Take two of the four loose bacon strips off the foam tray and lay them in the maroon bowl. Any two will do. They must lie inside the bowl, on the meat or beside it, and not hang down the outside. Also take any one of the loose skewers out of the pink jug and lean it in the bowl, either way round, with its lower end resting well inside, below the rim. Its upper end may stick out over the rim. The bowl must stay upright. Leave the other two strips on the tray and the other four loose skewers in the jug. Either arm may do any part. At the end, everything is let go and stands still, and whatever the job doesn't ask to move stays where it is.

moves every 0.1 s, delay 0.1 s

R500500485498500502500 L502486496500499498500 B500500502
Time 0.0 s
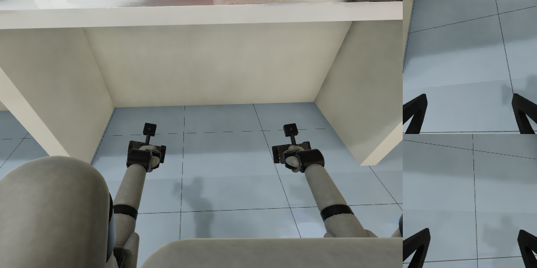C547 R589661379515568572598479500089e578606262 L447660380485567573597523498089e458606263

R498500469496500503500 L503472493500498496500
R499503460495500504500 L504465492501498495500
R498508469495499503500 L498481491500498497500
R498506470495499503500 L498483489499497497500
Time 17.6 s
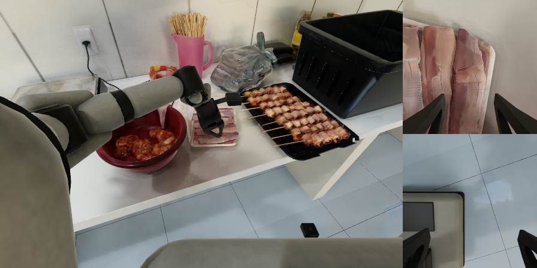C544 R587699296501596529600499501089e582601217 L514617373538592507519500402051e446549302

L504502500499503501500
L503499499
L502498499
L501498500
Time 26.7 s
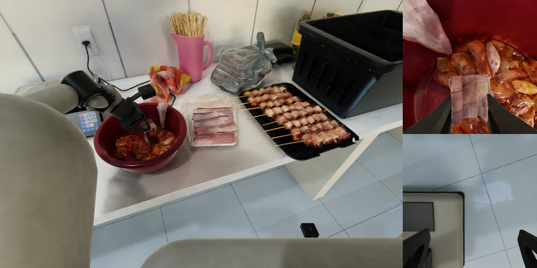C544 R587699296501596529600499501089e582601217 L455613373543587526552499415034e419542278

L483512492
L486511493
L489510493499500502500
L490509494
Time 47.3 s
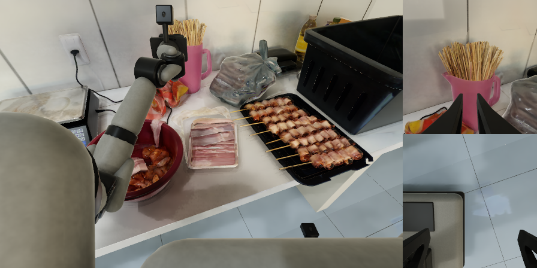C545 R584699295501596529600499499089e578602216 L478557419508505600600500492015e448579295

B519498500
B519498500
B519498500
B519498500
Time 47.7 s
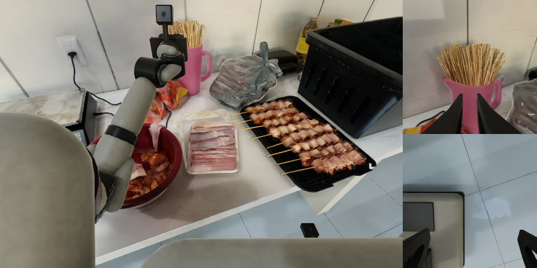C546 R590699294502596529600499498089e582601215 L485557419509505599600500491015e454579296

B519498500
B519498500
B519498500
B519499500
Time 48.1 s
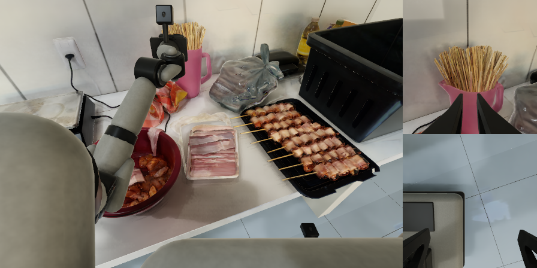C545 R588699297501596529600499500089e582602217 L480558419506505600600500494015e452579295

B520499500
B520499500
B520498500
B519498500
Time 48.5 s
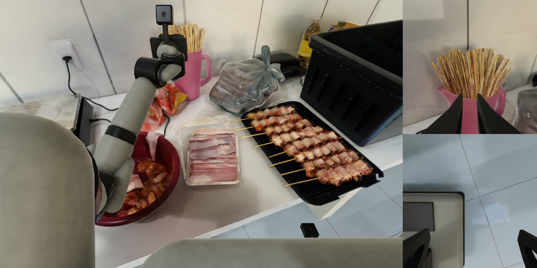C545 R583697293501596529600499500089e577599214 L475555416507505600600500493015e447577292

B514498500
B509499500
hold
hold
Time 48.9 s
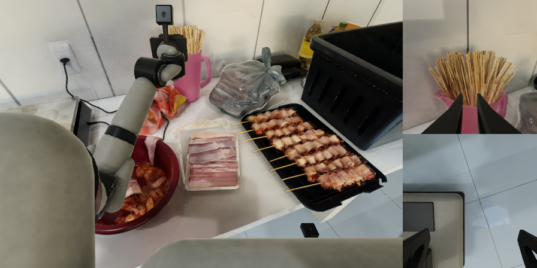C545 R588701295501596529600499502089e583603216 L478559416505505600600500495015e452581292

hold
hold
L501507507502500501500
L503514514505500501500
L504519518506500501500e523509503
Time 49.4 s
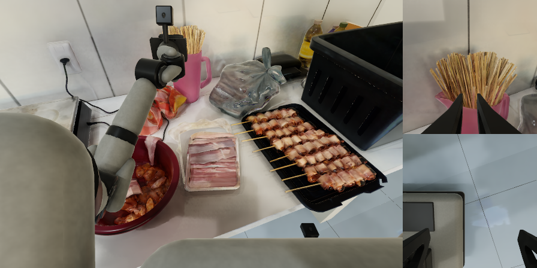C545 R588701295501596529600499502089e583603216 L477561418504502600600501496015e453581292

L509518517506501501500e528510504
L507512515503501499500
L502505513
L499497512e516497507
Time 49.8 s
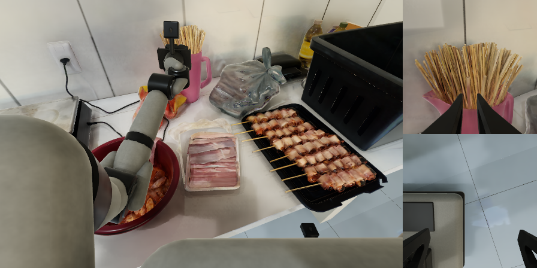C545 R588701295501596529600499502089e583603216 L479571424505499600600502495015e462583294

L501491513e519497508
L506493510
L505499509
L502496507
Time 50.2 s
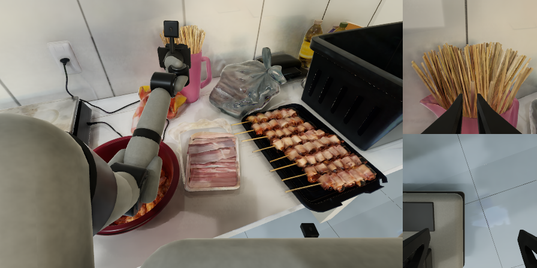C545 R588701295501596529600499502089e583603216 L480570428505498600600502495015e466583296

L500492505e510498503
L500491503502500500485e509500502
L502496501501500499485
L502499500
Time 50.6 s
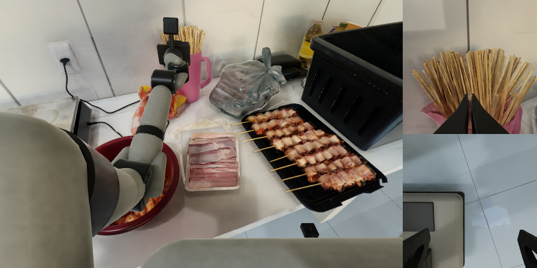C545 R588701295501596529600499502089e583603216 L479567430505496600600502495002e469582297

hold
hold
L501490500
L501481500
L500459498
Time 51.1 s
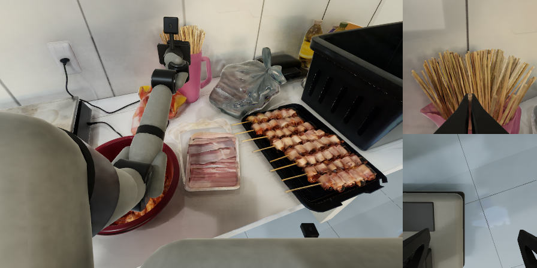C545 R588701295501596529600499502089e583603216 L479567430505497600600502495002e469581298

L499442496
L499426494e506484511
L496428493e509483512
L500436492
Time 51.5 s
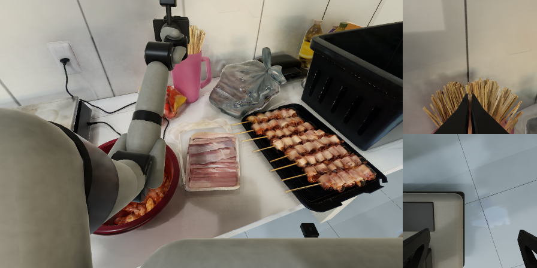C545 R588701295501596529600499502089e583603216 L478543427504497600600502496002e469576301

L502435491
L498431489
L499429487
L501431487e511467514
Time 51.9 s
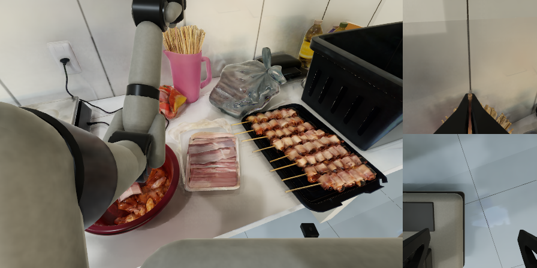C545 R588701295501596529600499502089e583603216 L478523424504498600600503496002e470568305

L501431486e513464513
L503456491
L504479496
hold
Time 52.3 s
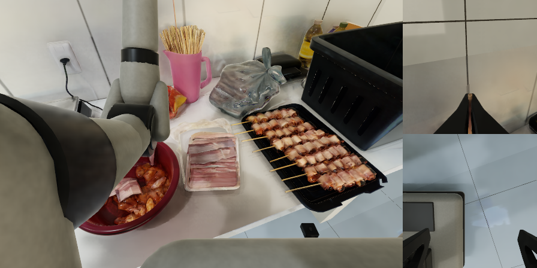C545 R588701295501596529600499502089e583603216 L480501420506495600600503495002e473558309

L498503501
L498501500
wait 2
L502510488494505500498
L505518476489511501498
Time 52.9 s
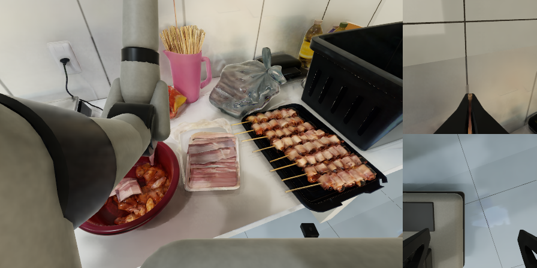C545 R588701295501596529600499502089e583603216 L480504418508500600600503492002e472559309

L503512482493508501498
L502513482492507501498
L507520476488511501498
L503511481493508501498
